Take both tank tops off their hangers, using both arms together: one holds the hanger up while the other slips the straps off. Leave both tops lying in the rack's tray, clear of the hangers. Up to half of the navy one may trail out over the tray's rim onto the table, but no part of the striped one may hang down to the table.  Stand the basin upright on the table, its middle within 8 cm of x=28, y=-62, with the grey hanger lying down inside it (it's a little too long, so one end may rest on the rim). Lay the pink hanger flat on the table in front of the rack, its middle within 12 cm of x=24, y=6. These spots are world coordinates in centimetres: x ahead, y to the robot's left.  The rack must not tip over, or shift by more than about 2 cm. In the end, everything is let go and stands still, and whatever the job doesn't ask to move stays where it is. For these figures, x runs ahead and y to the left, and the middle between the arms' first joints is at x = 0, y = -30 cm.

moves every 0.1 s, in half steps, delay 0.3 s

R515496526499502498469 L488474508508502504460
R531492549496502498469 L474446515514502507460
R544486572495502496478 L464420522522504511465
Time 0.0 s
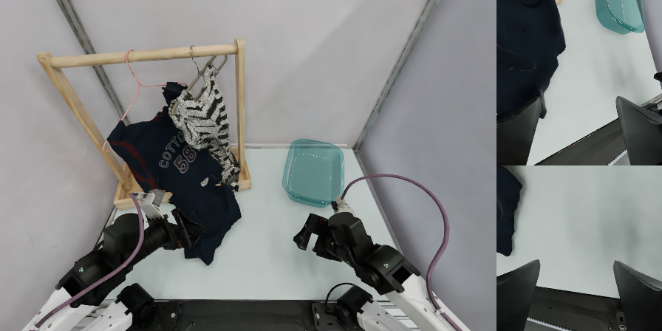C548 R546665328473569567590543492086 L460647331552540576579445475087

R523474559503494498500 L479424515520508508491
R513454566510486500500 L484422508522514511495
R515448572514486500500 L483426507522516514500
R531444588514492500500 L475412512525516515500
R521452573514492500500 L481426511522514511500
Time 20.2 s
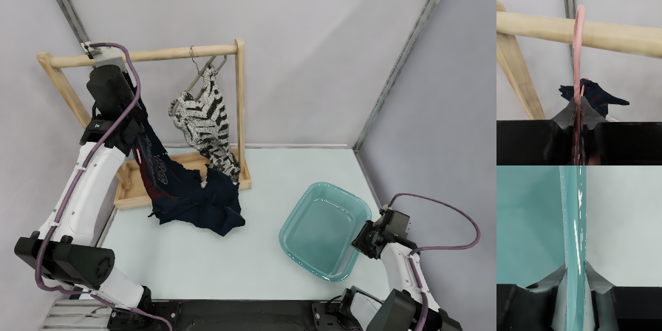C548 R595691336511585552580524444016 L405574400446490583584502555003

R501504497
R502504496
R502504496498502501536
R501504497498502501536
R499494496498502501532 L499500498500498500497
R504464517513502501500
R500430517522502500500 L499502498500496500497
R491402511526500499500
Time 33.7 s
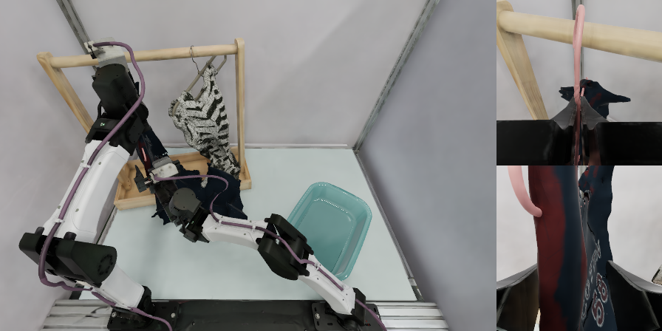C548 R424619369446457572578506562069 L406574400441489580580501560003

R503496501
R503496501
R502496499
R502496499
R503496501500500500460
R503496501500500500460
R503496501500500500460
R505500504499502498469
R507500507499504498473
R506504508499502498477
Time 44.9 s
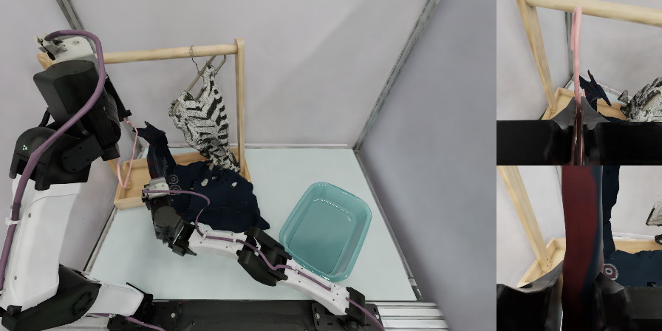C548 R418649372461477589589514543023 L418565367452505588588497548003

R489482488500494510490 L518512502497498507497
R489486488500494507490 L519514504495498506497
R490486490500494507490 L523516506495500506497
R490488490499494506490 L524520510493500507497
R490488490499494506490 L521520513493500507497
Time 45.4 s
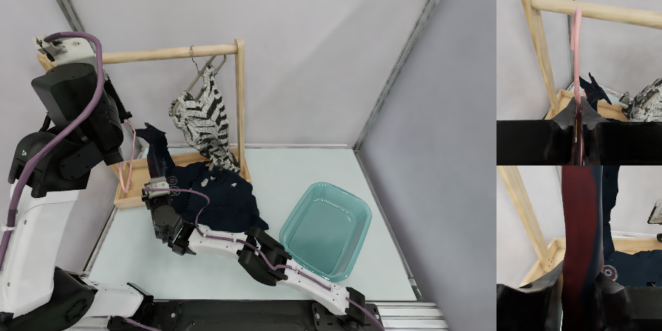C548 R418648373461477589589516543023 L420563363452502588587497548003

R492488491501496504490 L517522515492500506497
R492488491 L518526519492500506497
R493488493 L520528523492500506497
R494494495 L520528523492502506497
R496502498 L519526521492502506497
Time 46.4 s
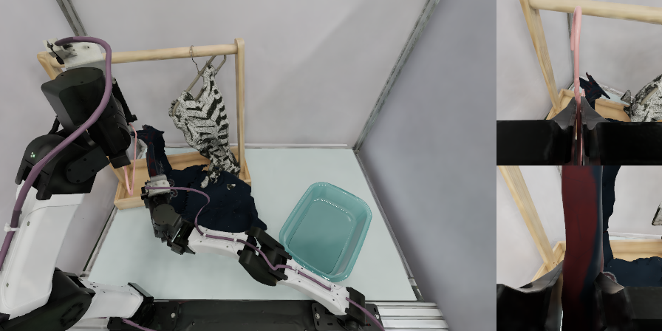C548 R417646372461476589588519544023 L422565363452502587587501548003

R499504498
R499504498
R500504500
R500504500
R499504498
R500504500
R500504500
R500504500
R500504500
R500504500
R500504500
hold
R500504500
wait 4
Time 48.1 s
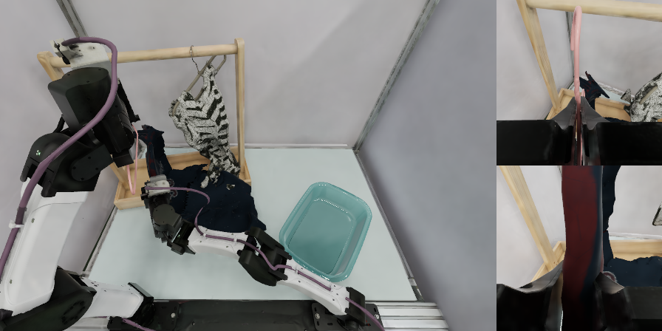C548 R417646372460476589588519544023 L423566364452503588588502548003

hold
R502508506492502513490 L493502493503498498497
R502514513481502525490 L484504487508496497497
R505520528474504537490 L476506480513494494497
R512522543469508543490 L468494471519494492497
R518522555468510546490 L464482464525494490497
R526524567468510546490 L460478467525492490497
R538526583468512546490 L463482470525492490497
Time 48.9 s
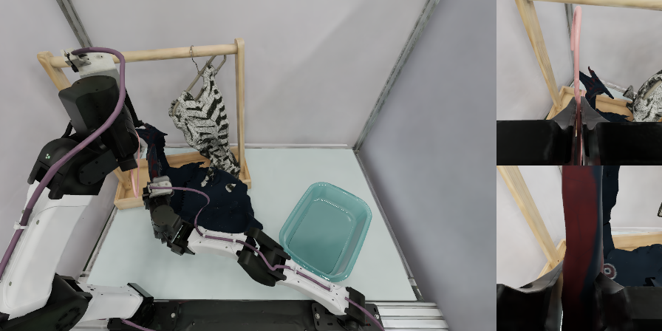C548 R416649373462479590585531543023 L422570364452503588588503548003

R543528592467512544490 L466484475523492491497
R547532594469512543490 L467488477522494493497
R548538591468512541490 L467488477522494493497
R536534567477510530490 L475486481517496493497
R536536560479510529490 L485484486514498495497
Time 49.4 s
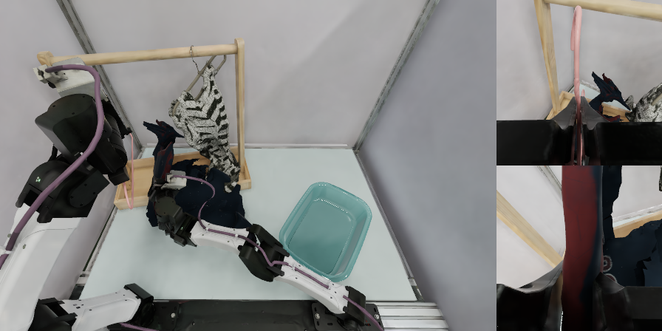C548 R420652384471485594574558533023 L417570359448495585586494551003

R536530556482510527490 L493484493509500496497
R536526556482510527490 L496490498
R534520550486510522490 L496494498
R533518545487510521490 L496494498
R531516539491512518490 L496494498
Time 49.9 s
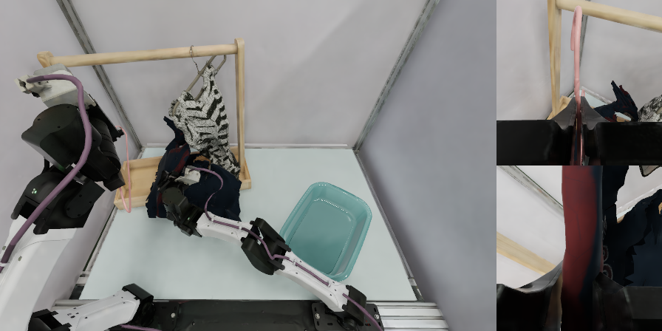C548 R424658392475491597564573523023 L414569357446491584584488553003

R532516536492512517490 L499494498
R531516535492512517490 L501496497
R531516535493512514490 L502496499
R531518535493512514490
R534518535493512514490
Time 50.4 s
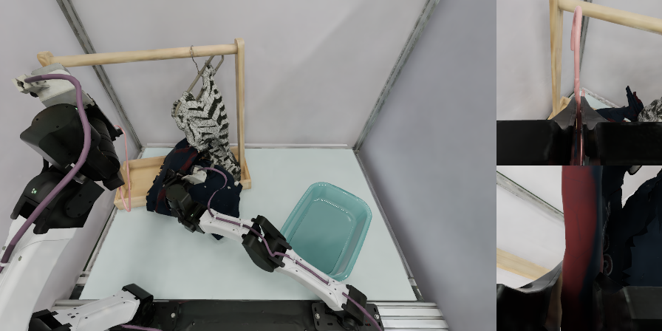C548 R426660396478494597557580518023 L413569357445491583584488554003

R533516533493512512490
R530512530494512509490
R528510527495510506490
R526508524496510505490
R525506522497510502490
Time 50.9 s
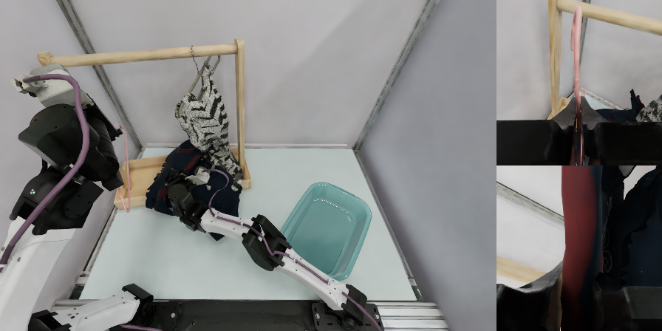C548 R427662398480495598551584515023 L413569357446491584584488553003

R525506522497510502490
R522506521498508501490
R518506516498506501490
R511504509
R505504504
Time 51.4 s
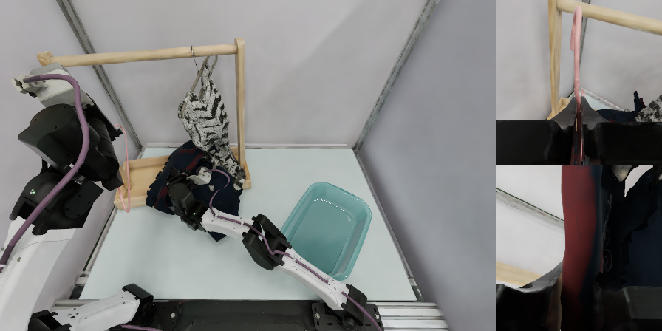C548 R429663399482495598550586513023 L413569357446491584584488553003

hold
hold
hold
R499502498501500497540
R499502498501500497540
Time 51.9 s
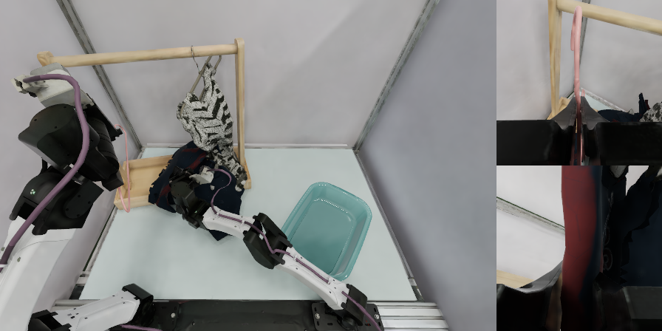C548 R431663401484496599549586512023 L413569357446491584584488553003

R499502498501500497540
R498500497501498497511
R494500495499498498507
R494500495
R494492495
R494490495
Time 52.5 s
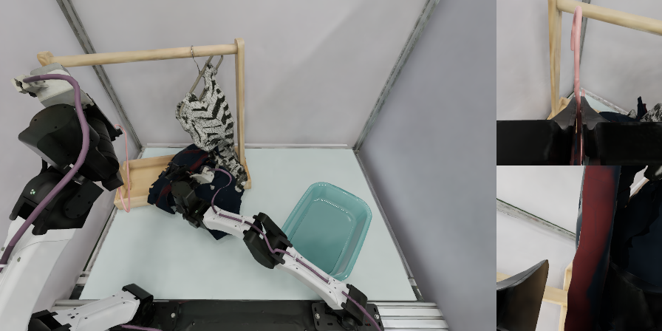C548 R431664401485496599551585511069 L413569357446491584584488553003

R494488495
R494488495
R495488496
R498488487
R501488477
R508490448 L500502500
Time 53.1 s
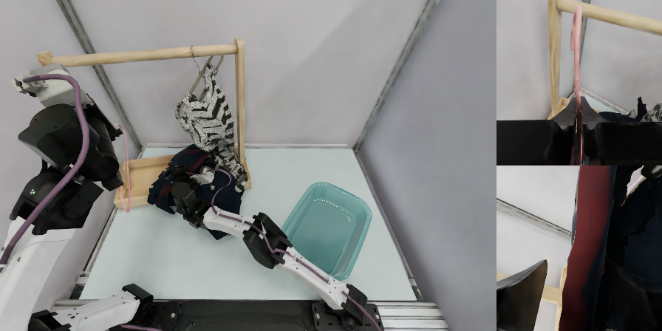C548 R431665401485497599552585510069 L413569357446491584584487553003

R512478422503498505500
R508446427506498513500
R509422424507494514464 L498510501503498498497
R518412427506490515464 L498516501507498495497
R534414426501484512475 L498526504510498490497
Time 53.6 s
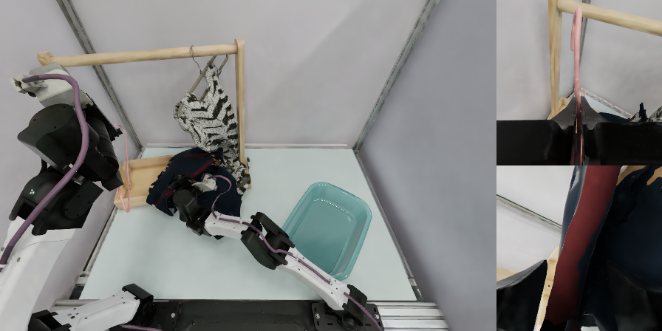C548 R433674393483502599558581508069 L413568357446491584584487553003

R537402426499478513500 L495534506514496488497
R530390426496466512500 L493542507519496482497
R528390428493458512500 L492548510524496479497
R528400430490450507500 L492550510527496476497
R530414431486446500500 L492546510531496474497
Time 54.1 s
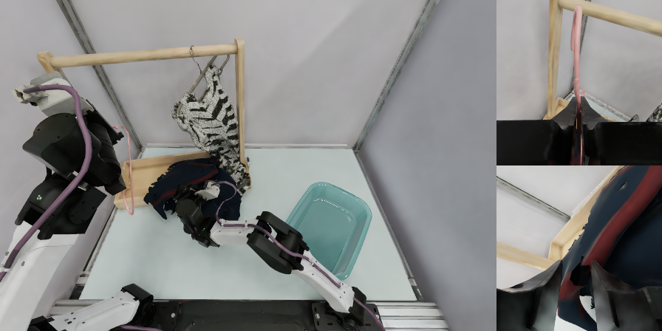C548 R440666381475505597559580511033 L413573357445489583583481552003

R531426433483444497500 L492544510532496473497
R539436437481444494500 L492544510534494472497
R541444436482444491500 L491546508534494472497
R540450431479444487500 L490546507534494472497
R535452430479444487500 L489548505534494472497
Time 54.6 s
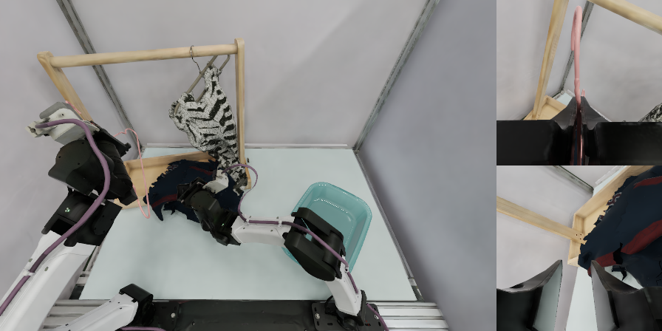C548 R445651369451510586554581521033 L412582358442485580579465551003

R530452431479446487500 L488548503536494471497
R522452439481450486500 L486554505535494469497
R514446449485454489500 L486554505535494469497
R504446463491464494500 L488540501527494476497
R496444476496476498500 L490532500525496480497
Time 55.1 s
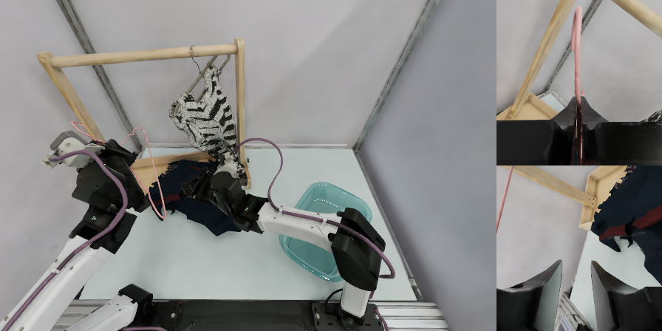C548 R452640359427525564552581527033 L410594361437480575570444544003

R491450487500484500500 L492526498520496484497
R486448497501490502500 L491532501515496487497
R483456504502492503500 L492534503511496488497
R484478508 L493534505508496490497
R485494510 L493534505504496492497
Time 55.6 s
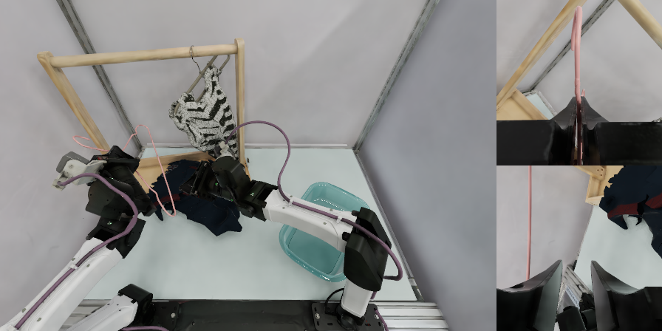C548 R451631356420530552550581530033 L409599361433477571562430536003

R486496512 L495534503503496493497
R486486512 L496536505
R486478512503496501500 L496538505501498494497
R490480510 L496534505
R493486507 L496530505
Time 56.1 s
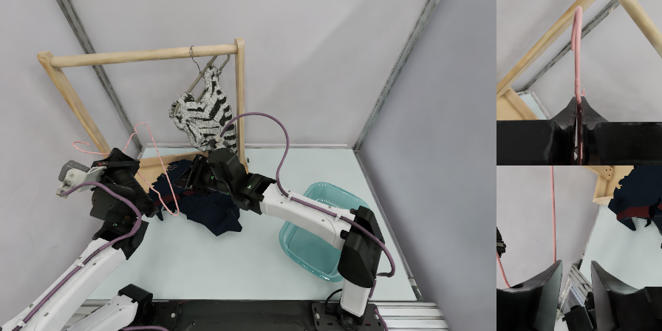C548 R449628356419531550550581530033 L408601361431476568558425532003

R497496507 L498526504
R498496508 L499524506
R498494508 L501526504494498502497
R497494509 L499526506494498502497
R498492508 L499524506494498502497
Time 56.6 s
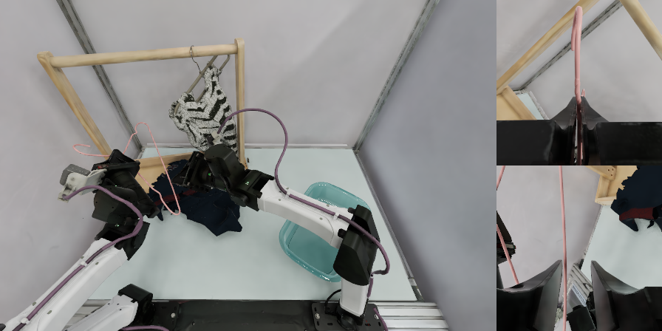C548 R448627357419532549550581531033 L408602361431476568556423530003

R496490505 L499516503
R497488502 L499506498
R496490501
R497492499
R498496501
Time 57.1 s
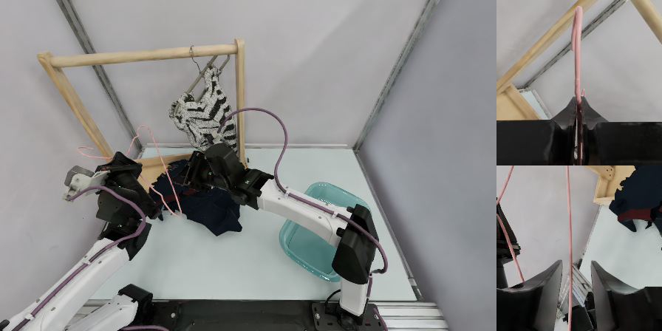C548 R448627358419532549550580531033 L408605362430477568557424532003

hold
hold
hold
hold
hold
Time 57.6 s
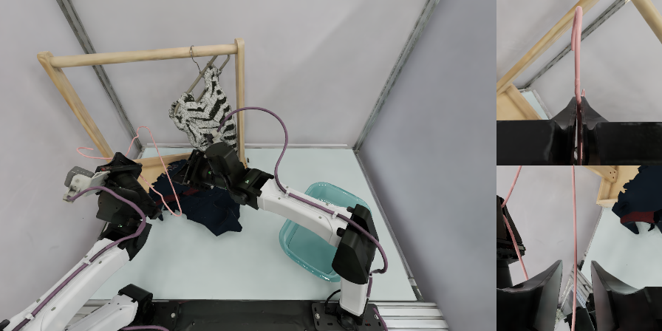C548 R447626358418530549549581532033 L408605362430477568556424532003

hold
R486508507
R470514516
R459516521497498499500
R459516521
R467510513
R481502504
R486500500
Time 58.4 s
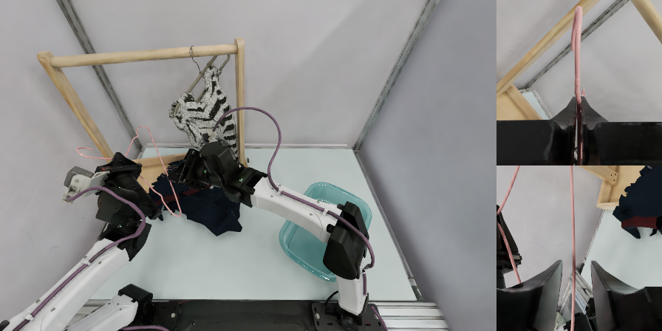C548 R442628361418530549549581532033 L408605361430477568556424532003

R487502499
R484508501496498498500
R483514500495496496500
R483516500494496495500
R484514499494498495500
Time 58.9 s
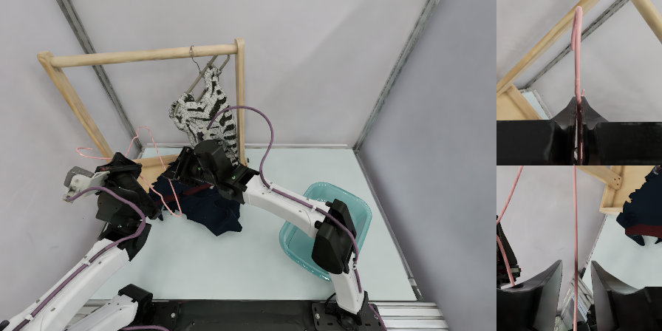C548 R438628364417528549547581533033 L408605361430477568556424532003

R492512496497498495500
R498510494497498495500
R502508492
R502508492
R500508493
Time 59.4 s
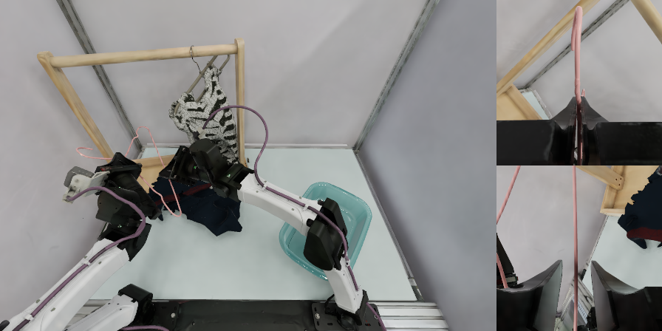C548 R436629365417529548547581533033 L408605361430477568556424532003

R500508493
R500506493
R499504496
R501502497
hold
hold
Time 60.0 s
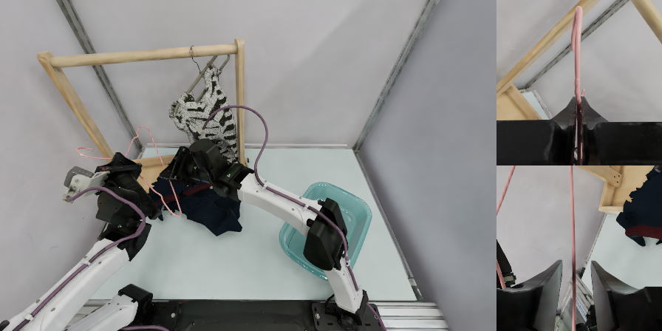C548 R436630365417531547549581533033 L408605361430477568556424532003

hold
R498500501500500500466
R498500501500500500466
R500500500500500500479
R500504500
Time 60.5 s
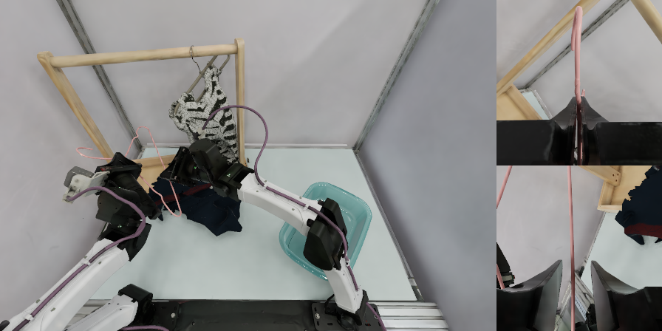C548 R436630364417532547549581532027 L408605361430477568556424532003

hold
hold
R501504502
R501504502
hold
R501504502
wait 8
L500498500500500500533
L500498500500500500533
L500498500500500500528
R500492500
R499484498502500506497
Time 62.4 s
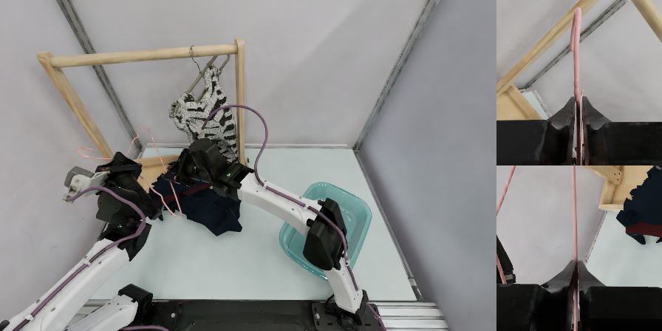C548 R436631364418533546550581532004 L408605361430477568556424532033

R499484498502500506497
R499484498502500506497
R500484500502500506497 L501496494
R500484500502500506497 L501494487
R499484498 L501482458500502500500
R501484497 L501474434499504498500
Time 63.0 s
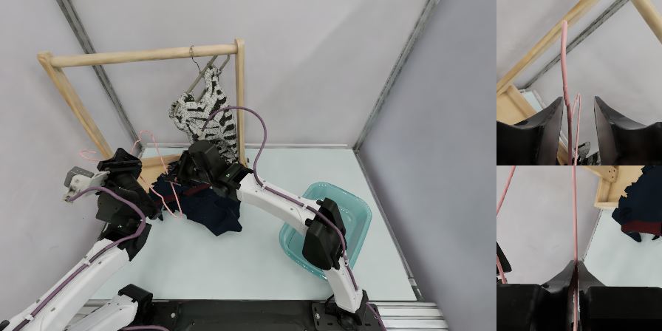C548 R436632364418534546551580531004 L408605361430477568556424532035

R501484497 L502478436
R515502504504496499497 L500486454493510497500
R527518511507492495497 L499494481488516496500
R534546508512482489497 L501500509487530495500
R538554510521474485497 L503496522490540492500
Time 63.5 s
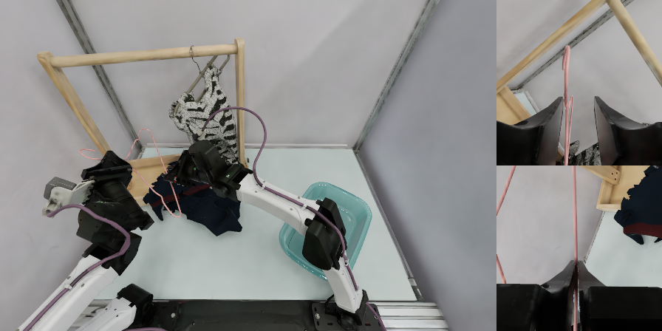C548 R435632365417532546549581532004 L407597349431474568554419524035

R532554500530464484497 L508504543492550488500
R518550488535458484497 L522512560492562484500
R501544470536452482497 L530514572492570481500
R487542460538450481497 L535510576494574477500
R480552456539448479497 L539506575496576476500
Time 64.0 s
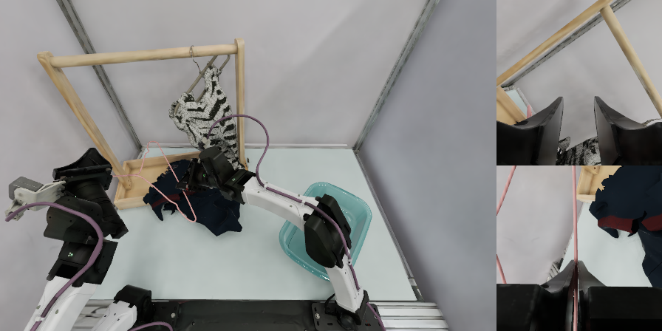C548 R442648366417539540554573541004 L402592349440476576553417516035

R476572454537448472497 L542496568499578474500
R470596453533448470497 L547486562505576475500
R464612447531448467497 L549474558508574476500
R464614447527452469497 L556468554510570479500
R467608452527456472497 L555456549512564482500
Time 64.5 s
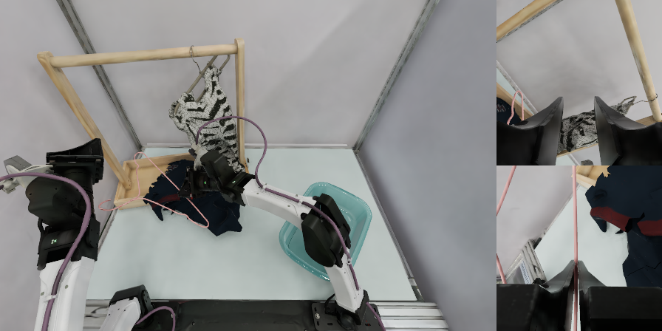C548 R440654362413541527548556568004 L400595362465487593545411504035

R471584461521464478497 L548452535514550488500
R471582469518468480497 L549452532513546491500
R470584470515470483497 L548448535514544493500
R472580473514474485497 L541452535514538493500
R472592470511474485497 L546462546512542492500
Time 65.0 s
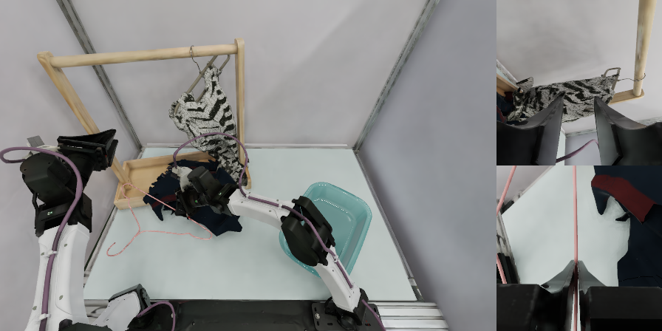C548 R435672355415551516539539584004 L406597374497493600530405494035

R470596470510476486497 L552464552510544490500
R473572478508480490497 L549462539511538495500
R473566482507482493497 L554462543510540493500
R473560485507484495497 L558462545509544492500
R473554489506486498497 L564458558510550490500
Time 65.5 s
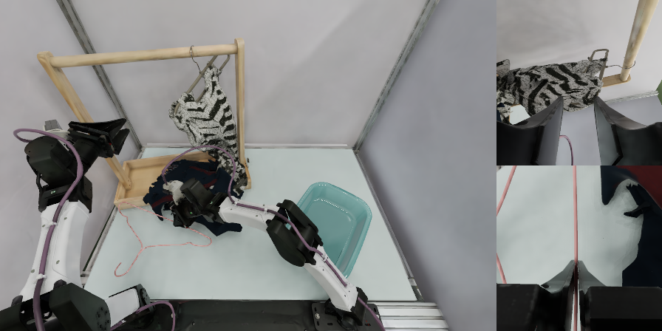C548 R431687351419557510532531590004 L412595384520492598520403488035

R474558491504488499497 L568468568508554487500
R479560490503490498497 L568474565505556487500
R479556490503492501497 L569470562505556487500
R482540491503492501497 L570464554507556488500
R484524491503492501497 L573464550507554488500
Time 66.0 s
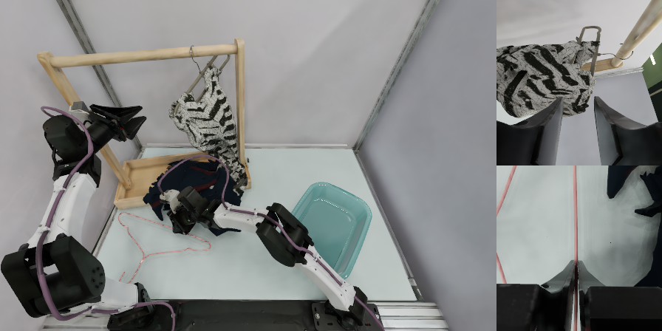C548 R428696350419559508530528591004 L421593398545490589508401485035

R487516492502494499497 L554470526506540491500
R490514492502494499497 L552474523504536492500
R490514492502494499497 L547474519504532492500
R492516491502494499497 L547470523505532494500
R492516491501494497497 L538482517504524495500
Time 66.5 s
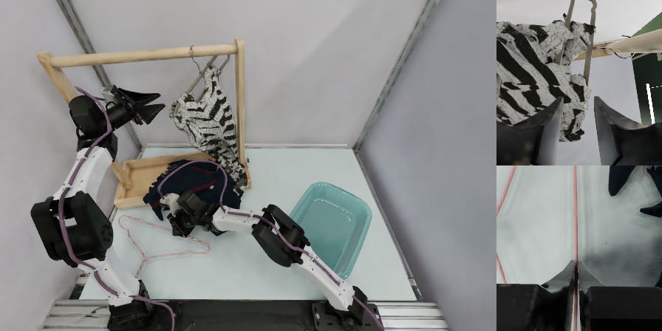C548 R427699350419558508529528592004 L431591409567486573496401485035

R497512492 L534488511501520494500
R499506496 L529486507501516494500
R505502497 L530480509502514496500
R505500497 L530482509502514496500
R505500497 L527488511501512497500
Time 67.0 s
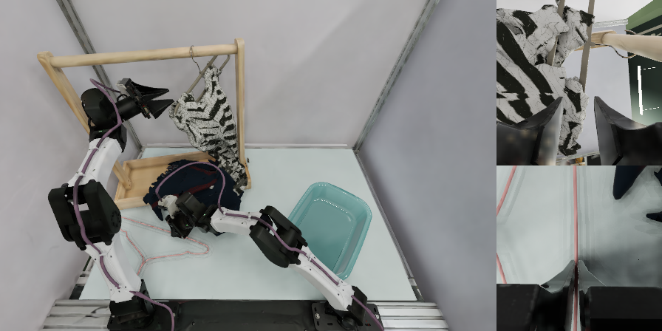C548 R425701349419558507527526593004 L438589413578484561490401486035

R503500498 L524492510499510496500
R503500498 L522494511499510496500
L522494511499510496500
L518492509501506497500
L513494505
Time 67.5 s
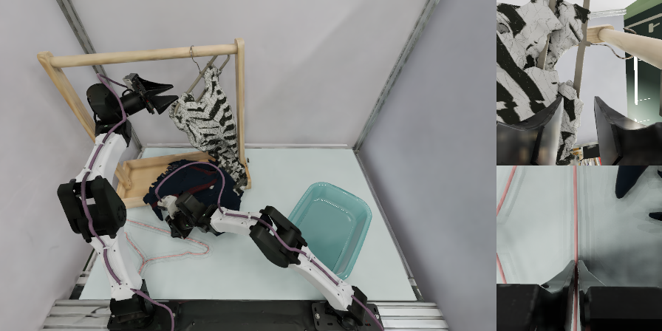C548 R426701349419558506526527593004 L441587415582483555487402488035

L509494503
L508492502
L508492502
L508492502
L507494503
L505498504
L501500504
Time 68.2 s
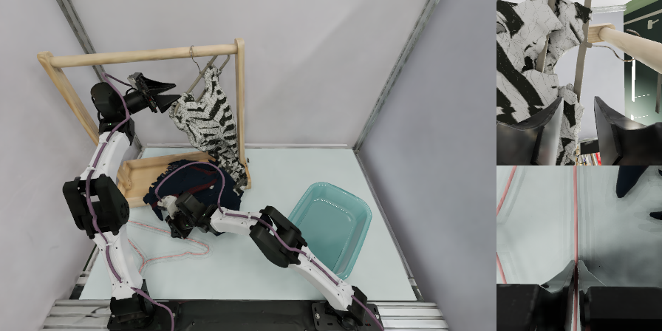C548 R426701349419558506526527593004 L443587415583482553487402488035

L497502507
L497502507
L496500505
L497498502
L498496501
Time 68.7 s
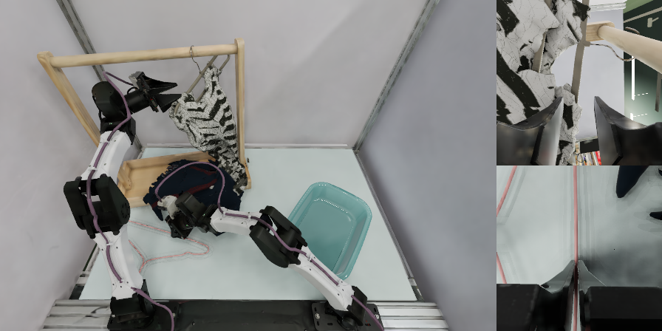C548 R426701349419558506526527593004 L444586415584482552486402488035

L497496499
hold
hold
hold
R503500501500500500521 L511496505504500499500
